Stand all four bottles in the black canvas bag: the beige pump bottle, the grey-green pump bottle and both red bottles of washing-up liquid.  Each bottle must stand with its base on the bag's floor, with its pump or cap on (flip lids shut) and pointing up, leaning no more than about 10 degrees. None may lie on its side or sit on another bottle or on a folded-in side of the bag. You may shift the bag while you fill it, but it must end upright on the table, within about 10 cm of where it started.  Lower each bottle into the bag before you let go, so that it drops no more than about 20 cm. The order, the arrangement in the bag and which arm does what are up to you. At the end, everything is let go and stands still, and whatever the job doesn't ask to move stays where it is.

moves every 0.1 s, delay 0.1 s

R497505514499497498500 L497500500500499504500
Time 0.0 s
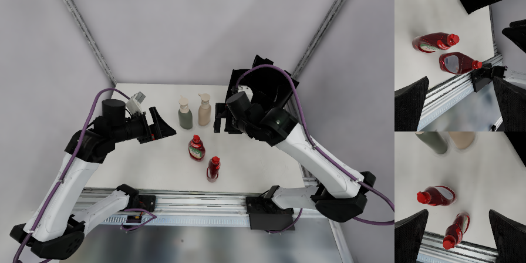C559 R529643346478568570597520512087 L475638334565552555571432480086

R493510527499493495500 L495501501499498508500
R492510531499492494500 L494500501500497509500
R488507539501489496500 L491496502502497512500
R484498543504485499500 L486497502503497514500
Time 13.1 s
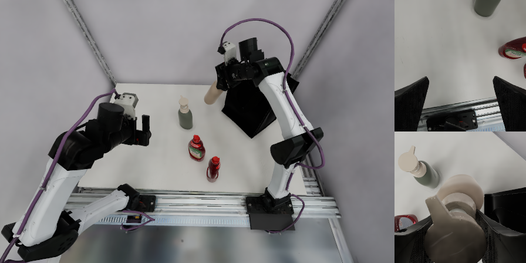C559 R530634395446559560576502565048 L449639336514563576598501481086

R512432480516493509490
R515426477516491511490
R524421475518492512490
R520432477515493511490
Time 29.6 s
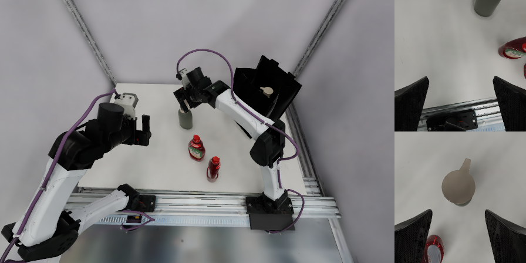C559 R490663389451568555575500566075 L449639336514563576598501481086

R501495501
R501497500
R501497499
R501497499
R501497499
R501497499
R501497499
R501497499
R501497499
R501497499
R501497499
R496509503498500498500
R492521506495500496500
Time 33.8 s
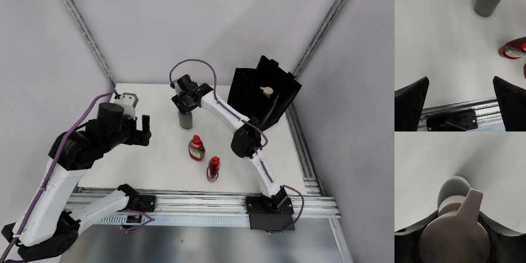C559 R484685395460580546575500566048 L449639336514563576598501481086

R499497501501500501460
R495477506506500505490
R491457511511500509490
R492435511514500513490
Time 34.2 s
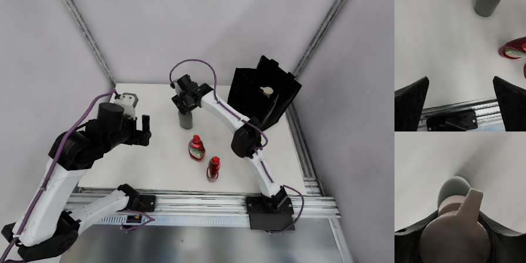C559 R484685395460580546575500566048 L449639336514563576598501481086

R494412510518500516490
R494414510518500516490
R494415511518500515490
R493422512517500515490
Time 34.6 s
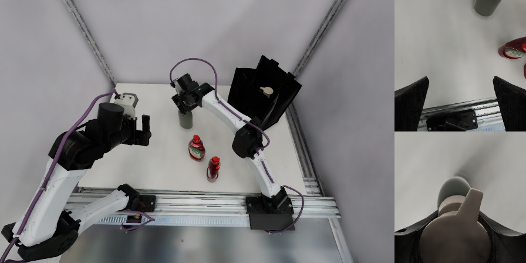C559 R485680394459578547575500566048 L449639336514563576598501481086

R506423504513500511490
R521421495510501508490
R520423494509500508490
R516426495510500508490
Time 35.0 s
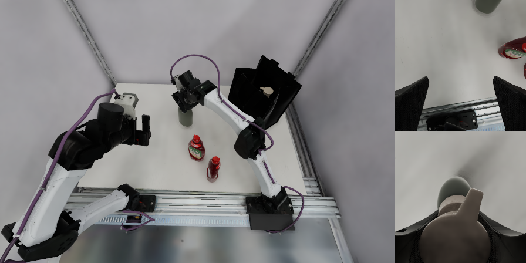C559 R487675392458577548575500566048 L449639336514563576598501481086

R510434502511500509490
R505446506510500509490
R503454507509500508490
R503455507509500508490
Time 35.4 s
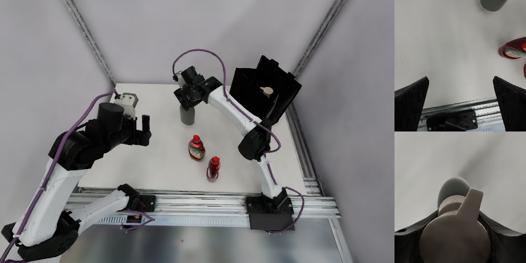C559 R489669391458577548575500566048 L449639336514563576598501481086

R502455508510500508490
R500457507510500508490
R497463505509499507490
R494476505506499505490
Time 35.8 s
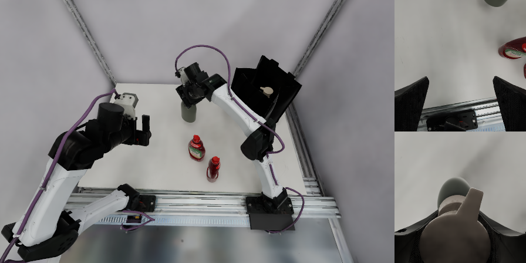C559 R491660391455572553576499565048 L449639336514563576598501481086

R493492505503499503490
R493507505
R495518503
R497520502497500498490
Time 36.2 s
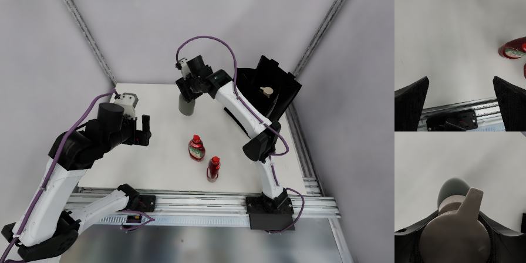C559 R490653392451567556575500566048 L449639336514563576598501481086

R497520502497500498490
R497519502497500498490
R498518501497500498490
R498515501498500498490
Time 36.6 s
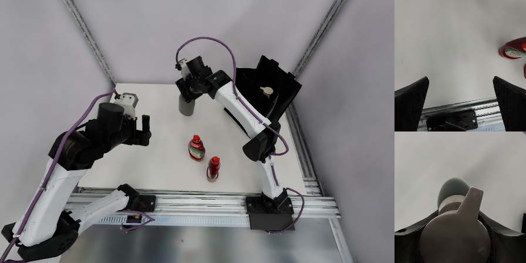C559 R489655393451567556575500566048 L449639336514563576598501481086

R499511500
R499506500
hold
R499497500
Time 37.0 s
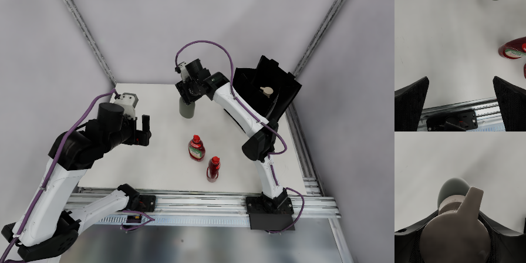C559 R489659393452569554575500566048 L449639336514563576598501481086

R500496499
R500497500
R501497500
R501497500
R501497500
R501497500
R500497500
R500497500
R511483496502500502490
R521469494504501504490
R534450488507501506490
R546428485510501509490
R539428489511501509490
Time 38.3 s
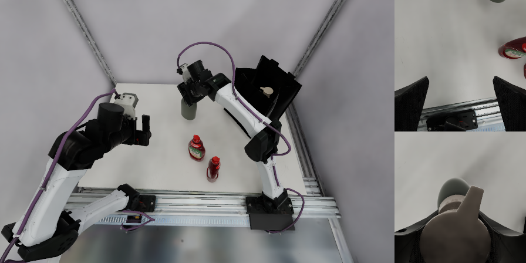C559 R495657390453570554576500566048 L449639336514563576598501481086

R539419489514500511490
R538426486513499510490
R541433483511498510490
R546434482510498509490
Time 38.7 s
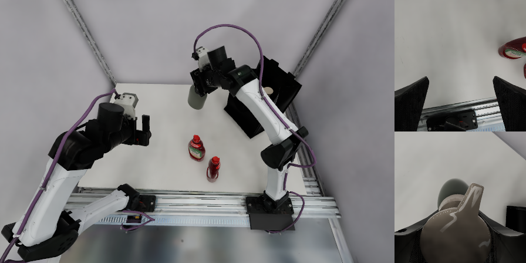C559 R506634388447557564577499564048 L449639336514563576598501481086

R550432481510498509490
R551431479510498508490
R554432479510499508490
R555430480511501508490
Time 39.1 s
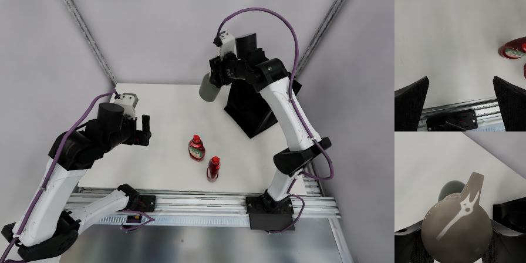C559 R522618387446548569579500562048 L449639336514563576598501481086

R553442483510503507490
R550455486508505506490
R545468489506505504490
R531479491504503503490
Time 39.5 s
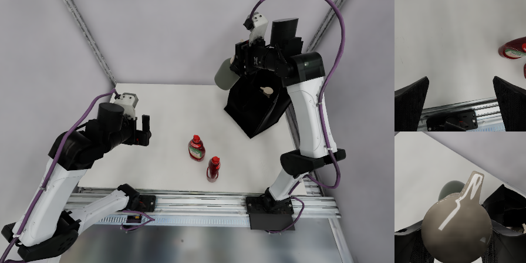C559 R540604386450539578584499554048 L449639336514563576598501481086

R531482495504504503490
R534482498504505503490
R541480499505507503490
R535479498506507502490
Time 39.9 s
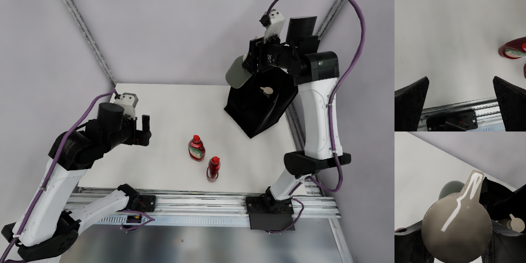C559 R551604388456539581588501547048 L449639336514563576598501481086

R535480498506507502490
R534480498506507502490
R540481500506509502490
R536481500506508501490
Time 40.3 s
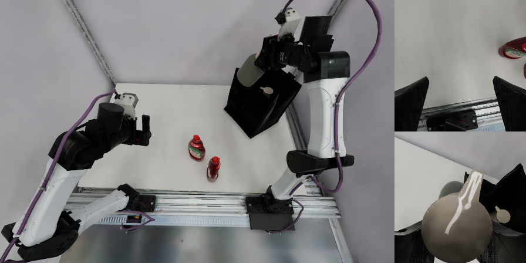C559 R562604391465539585592501538048 L449639336514563576598501481086

R533490502504507500490
R528499504501505499490
R530509508499505499490
R525509508498503499490
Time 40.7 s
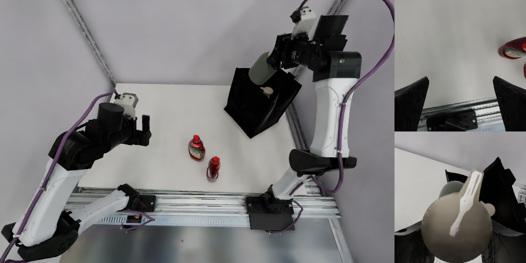C559 R573603392473539588596500529048 L449639336514563576598501481086

R516523510494500498490
R507536513489496498490
R502549516485495498490
R498558516482493498490
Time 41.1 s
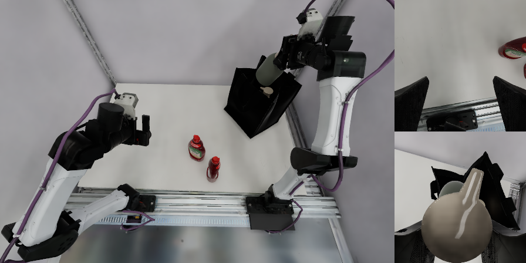C559 R578609394476544586596498528048 L449639336514563576598501481086

R494560513481493498490
R490558508482492497490
R486557507483491498490
R485559507483491498490
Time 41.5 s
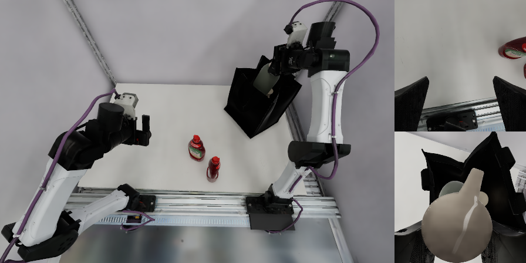C559 R578623398475557578595499531048 L449639336514563576598501481086

R482559508483491498490
R483560511485491498490
R485560514486491499490
R488555514488491500490
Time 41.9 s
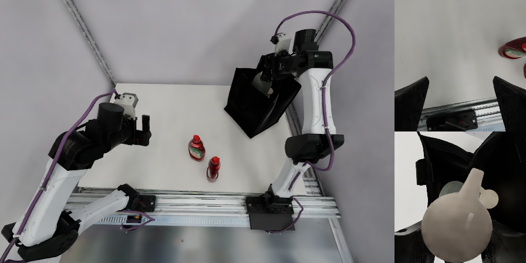C559 R574637402472567569593501538048 L449639336514563576598501481086

R488549520491491501490
R485546524493490502490
R484535518494491503490
R482534515494492504490
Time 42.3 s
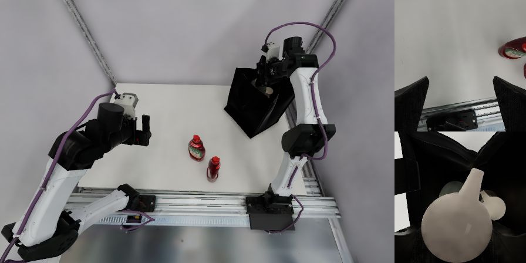C559 R574651409470572562591502541047 L449639336514563576598501481086

R481530513495493503490
R482526509497494502490
R483527506497495501490
R485530498494496501490
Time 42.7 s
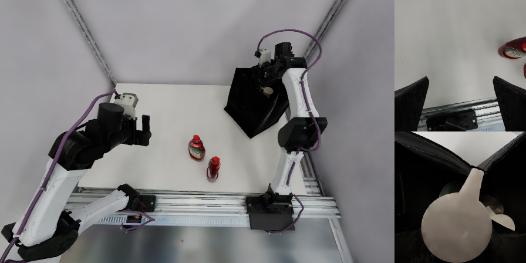C559 R571658413469574560590502544047 L449639336514563576598501481086

R488536490491497501490
R493539477487497501490
R496542464483496502490
R499544452479496502490
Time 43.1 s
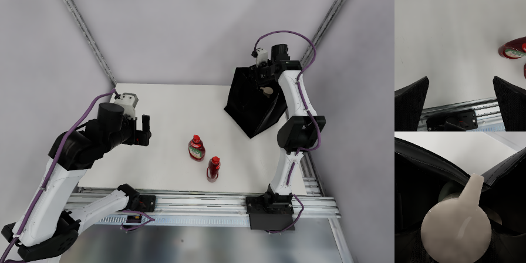C559 R570660416468570564589499545047 L449639336514563576598501481086

R500546447477495503490
R501549444475495502490
R500553442474495502490
R496551448474496503490
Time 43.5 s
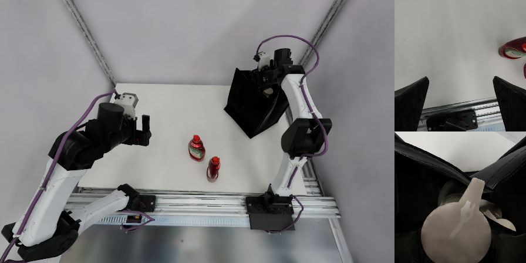C559 R573661411469571564589498546047 L449639336514563576598501481086

R493548454475496503490
R492553457475497502490
R493558457475498500490
R493557457475498500490
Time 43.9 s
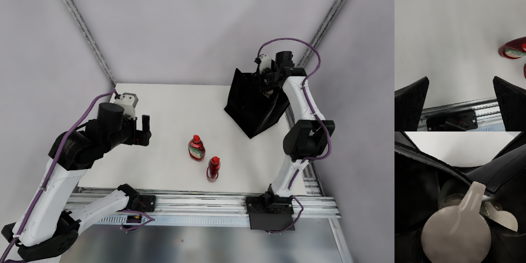C559 R574662410469570564589497545047 L449639336514563576598501481086

R493557456474499500490
R493559457474499500490
R493559457474499500490
R493558457473499500490
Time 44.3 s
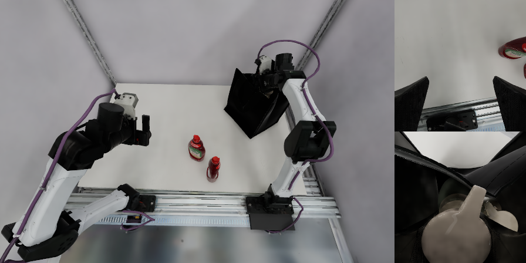C559 R574663410470569566589496545047 L449639336514563576598501481086

R493560458474500499490
R493560458474500500490
R493560458474500500490
R492559459473499500490
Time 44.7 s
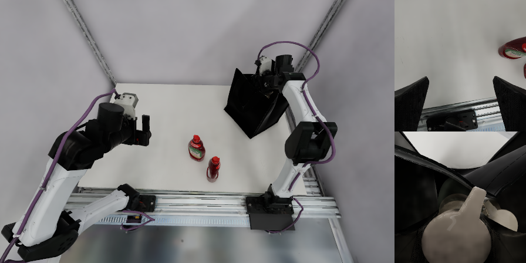C559 R574667408471571564589496545047 L449639336514563576598501481086

R494549465478500500490
R497531477488500500490
R497521484495501501490
R496518487498500501490
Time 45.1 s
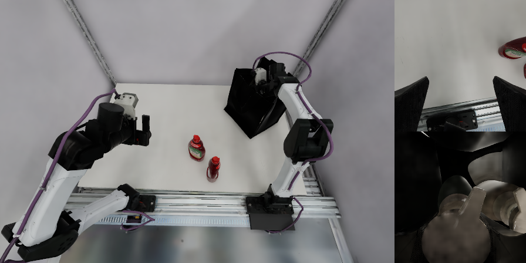C559 R574678403473579554590500544047 L449639336514563576598501481086

R496512489500500501490
R496506491502500502490
R496499491502500502490
R496499490
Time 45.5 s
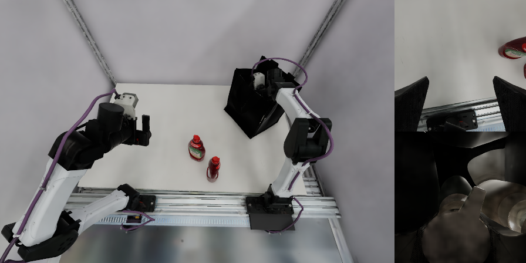C559 R574682403473578557590499544047 L449639336514563576598501481086

R496499489
R496499487498500502490
R495499486497500502490
R496499486497500502490
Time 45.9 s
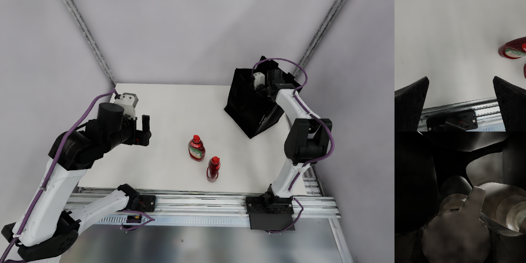C559 R574682403473577558590498544047 L449639336514563576598501481086

R496499488497500502490
R496500490497500502490
R496500491497500502490
R496501493497500502490
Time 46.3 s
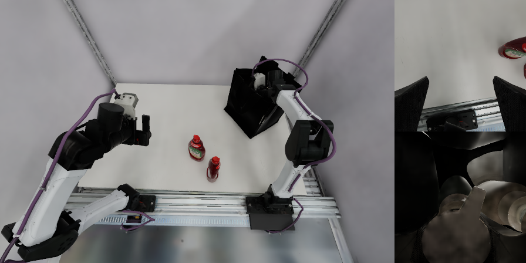C559 R574681402473577558590498544047 L449639336514563576598501481086

R496502494497500502490
R497503495497500501490
R497503496
R497502497
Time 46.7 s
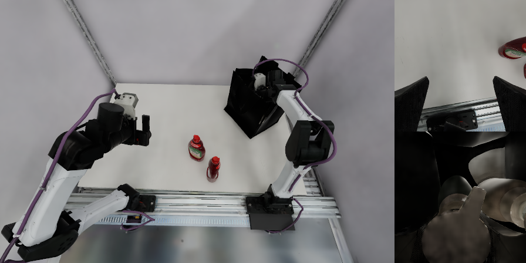C559 R574682401473578557590500543047 L449639336514563576598501481086

R498501499
hold
hold
hold
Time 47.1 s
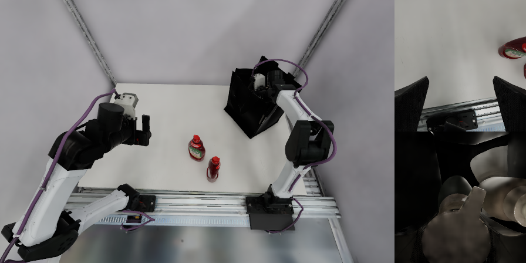C559 R573682400473578556590500543047 L449639336514563576598501481086

hold
R499500501500499500519
R499500501500499500519
R500500501500499500519
R500504500
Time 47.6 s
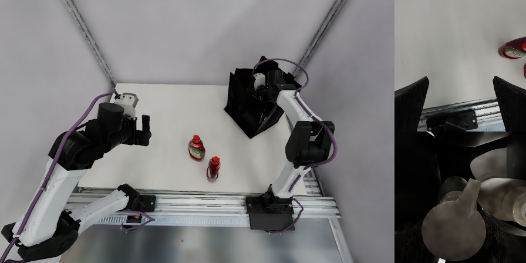C559 R573679401472576559590499544065 L449639336514563576598501481086

R501512498496500500500
R501517496495500500500
R501516496495500500500
R500503500495500500500
R498489504496500500500
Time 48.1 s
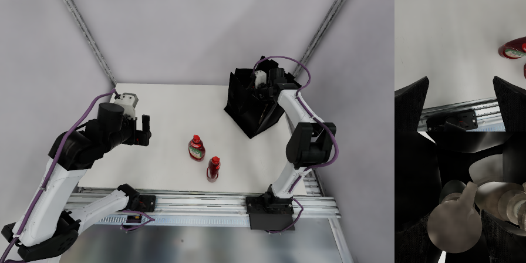C559 R573678401472575560590499544065 L449639336514563576598501481086

R499471512498500500500
R500456517500500501500
R506448520503499503500
R513449521503498504500
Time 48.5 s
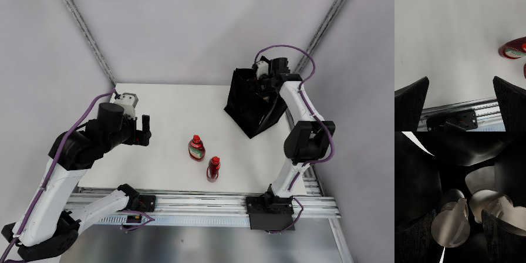C559 R572662409470571564589498545065 L449639336514563576598501481086

R521452517504499505500
R527452514505500506500
R520454495506503506500
R506453479506504505500
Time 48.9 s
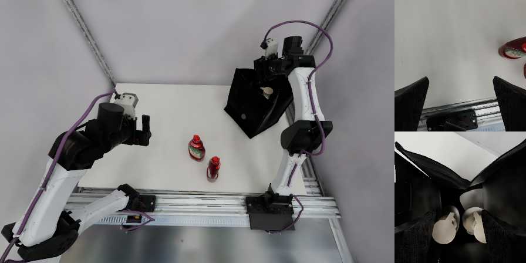C559 R575642416464560571588498547066 L449639336514563576598501481086

R487454466504504504500
R478444461505504504500
R471449461504503503500
R472460462502503501500
